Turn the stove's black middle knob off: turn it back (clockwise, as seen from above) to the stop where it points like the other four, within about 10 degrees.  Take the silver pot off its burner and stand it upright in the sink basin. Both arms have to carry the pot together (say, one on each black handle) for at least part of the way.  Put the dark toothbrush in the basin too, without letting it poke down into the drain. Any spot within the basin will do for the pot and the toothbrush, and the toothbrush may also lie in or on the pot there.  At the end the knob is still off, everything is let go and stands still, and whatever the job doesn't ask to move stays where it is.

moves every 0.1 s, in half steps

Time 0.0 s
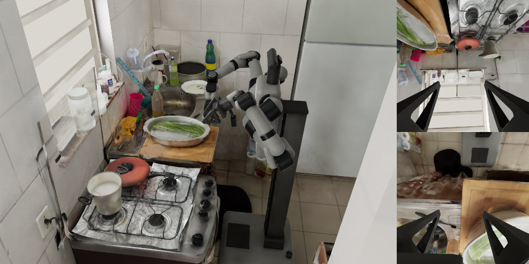C534 R515781690498600501487501401089e579706741 L504711583421561510487499401089e584731532

L493506493504496497500e502502500
R504502497 L478524477511484490500e506510501
R504502497 L460550449521466481500e513518504
R504502497 L448584423530450471500e521526507
R504502497 L450618404533438463500e528534510
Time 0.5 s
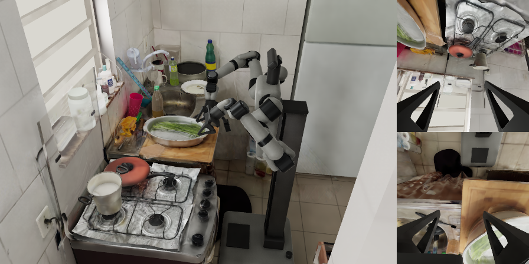C534 R515781690498600501487501401089e579706741 L496720574427569503507512401089e585733532

R504502499 L465652396532430455500e532536511
L489676395529426451500e539538515
L516692401527426450500e543538518
L542696415521430448500e543536520
L561682434515438451500e541530518
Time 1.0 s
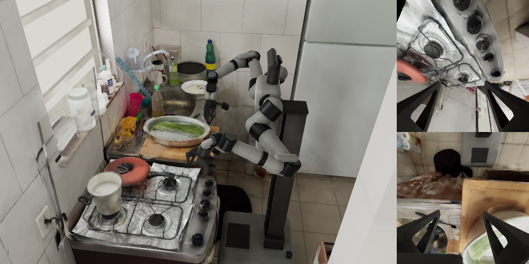C534 R515781690498600501487501401089e579706741 L496768548471595488574514435089e594743536

L570652453510448458500e537524517
L564614468508460469500e531518516
L544568483503476481500e520510509
L521526493501490492500e509504505
L508506497
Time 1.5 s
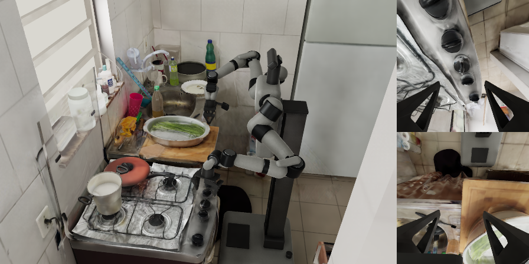C534 R515781691498600501487501401089e579706741 L506789543493599487589500455089e599746538

hold
hold
hold
L502506500500498500460
L500512498500498500460
L498514498500498500460
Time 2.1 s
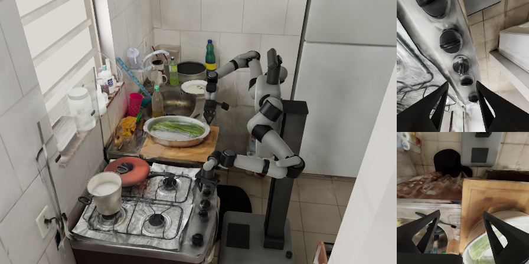C534 R515781691498600501487501401089e579706741 L506790543494599487589499455047e599746538

L498514498500500500471
L498514498500500502487
L496510501
L498512500
L498514498
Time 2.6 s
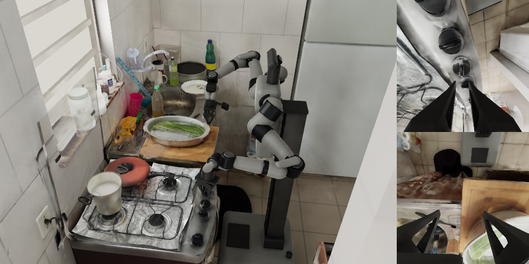C534 R515781691498600501487501401089e579706741 L506793542494599487590500456026e599746538

L498516498
L498516500
L498514500
L500514500
L500514500e499510506
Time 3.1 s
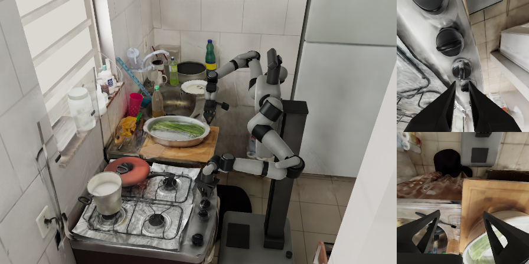C534 R515781691498600501487501401089e579706741 L506796542494599487590499455026e599746538

L498514500e499512506
L498512500
L498510498
L498512500
L498512500
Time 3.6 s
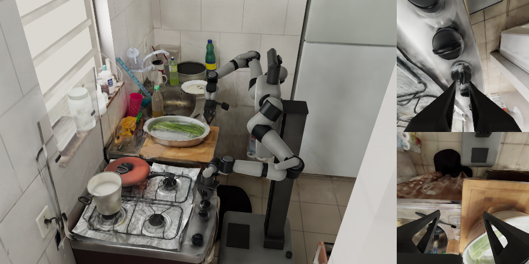C534 R515781691498600501487501401089e579706741 L506800542494599487590499456026e599748539

L498512500
L498512500
L498514500e499512508
L500514500e499514508
L498510500
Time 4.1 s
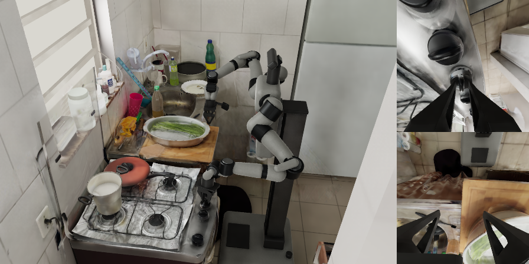C534 R515781691498600501487501401089e579706741 L506803542495599487590499456026e599749540

L498508498
L498512500
L498514502
L500518502
L500500500500500500500
